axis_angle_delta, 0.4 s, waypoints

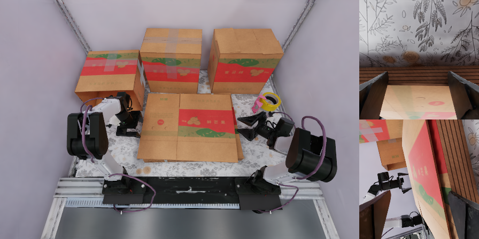R 286 -261 90, 72 63 -30, -22 -21 -95, 85. L 288 267 40, -2 -6 -100, 100 -4 -2, 87. Camera -113 29 855, 49 2 -87, 0 -100 -2

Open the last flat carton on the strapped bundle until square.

right position: -0.2 0.0 -0.3; rotation: 0.13 0.99 -0.05 1.7; gripper: 8.7
left position: 0.3 -3.4 0.0; rotation: -0.44 -0.55 0.71 1.5; gripper: 8.7
